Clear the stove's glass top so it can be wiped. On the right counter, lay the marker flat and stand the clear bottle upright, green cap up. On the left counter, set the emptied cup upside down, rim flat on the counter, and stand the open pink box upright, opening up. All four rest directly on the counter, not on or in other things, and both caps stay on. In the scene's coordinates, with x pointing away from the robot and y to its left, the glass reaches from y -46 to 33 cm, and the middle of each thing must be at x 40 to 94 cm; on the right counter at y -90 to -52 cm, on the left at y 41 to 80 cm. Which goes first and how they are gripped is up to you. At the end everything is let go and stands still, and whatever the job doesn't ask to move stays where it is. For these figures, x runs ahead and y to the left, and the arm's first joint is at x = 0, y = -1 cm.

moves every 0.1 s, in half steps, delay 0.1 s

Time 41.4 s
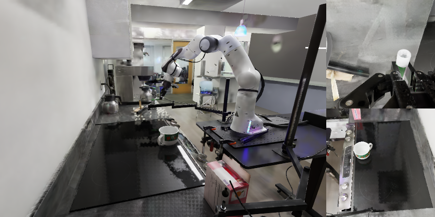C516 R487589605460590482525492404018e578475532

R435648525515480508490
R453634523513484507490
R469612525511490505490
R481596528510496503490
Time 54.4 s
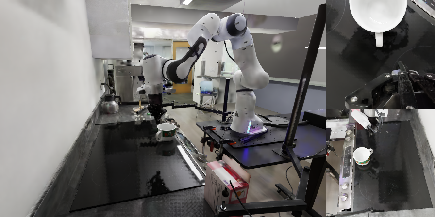C516 R491582453509599512576501435000e582458483

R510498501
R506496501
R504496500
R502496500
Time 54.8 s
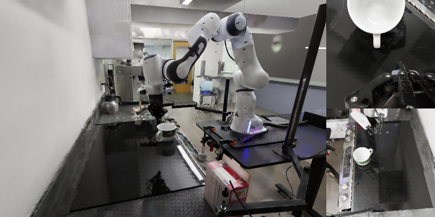C516 R492582452510599511577500436000e582457484

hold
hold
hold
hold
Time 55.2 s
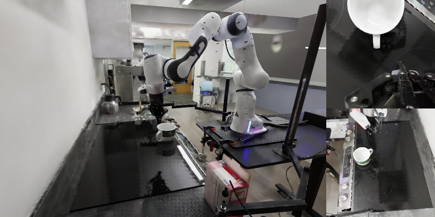C516 R492582453509599512577500436000e583457484

hold
R493508509500502498540
R486516521500500498540
R478530536500500498540
R469544549500500498534
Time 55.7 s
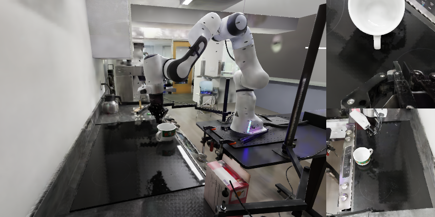C516 R492582454510599512576500435022e582457484

R464562550502500498525
R461574548502498500515
R464584532502496502506
R467590523
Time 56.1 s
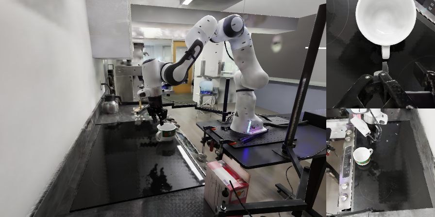C516 R491588461512599511576498435047e580459486

R474594515502496504500
R479596512502496504500
R481590512504496504500
R483584512504498504500
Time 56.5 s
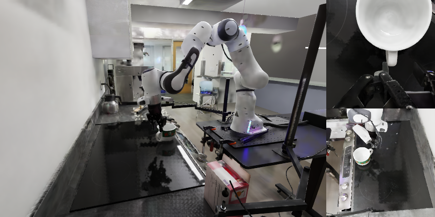C516 R491601463513599511576497435046e574464486

R483566510503498506500
R481550508503498506500
R481534506503498506500
R481522506505498507500
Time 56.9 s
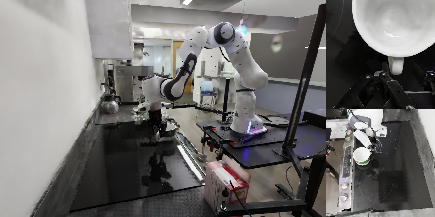C516 R491607464513599510576497435046e571467486

R481516506505498507460
R481516506505500507460
R483516504506500505460
R483516504506500505467
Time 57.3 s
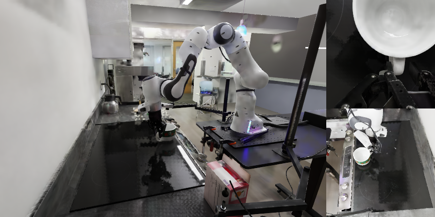C516 R491608464512599510577497436029e570467486

R486516502504500504477
R488514501502500502483
R488514501502500502483
R490512501500500502483
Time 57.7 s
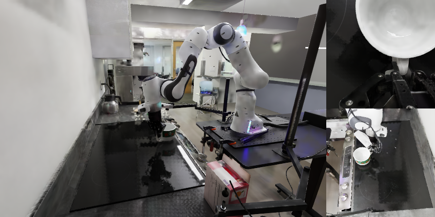C516 R490608465511599512577499436017e570468486

R492512501
R496510502
R500508502
R502506502
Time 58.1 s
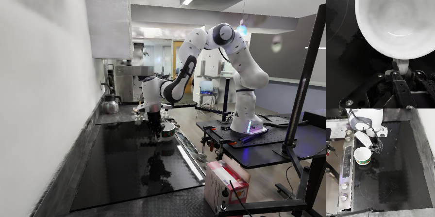C516 R488609464510599512577500436018e569468486

R504504502
R506504503
R506502503
R506502505
R506494505
R506486503
R506460503
R506436503
R506400503
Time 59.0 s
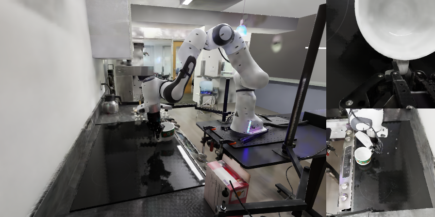C516 R488609464509599512577500436017e570468486

R508364503
R514342502
R520334498
R525356495496498496490
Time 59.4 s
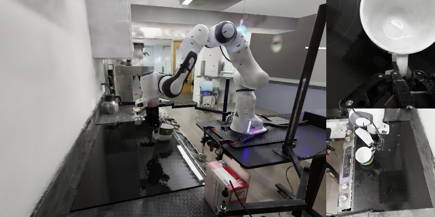C516 R485597466508599514576503435017e573464486

R529382493497498494490
R531416493497498494490
R531438493495498491490
R529450493495496493490
